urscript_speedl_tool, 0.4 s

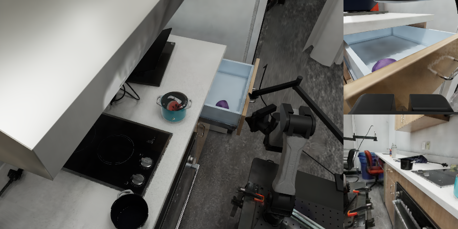R 365 1000 846, -46 18 87, 88 0 47, 0. Camera 883, 0 75 66, 100 0 0

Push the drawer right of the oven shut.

speedl(in_tool([0.004, -0.068, 0.076, 0.14, 0.07, -0.03]), a=5)
rq_move(255)
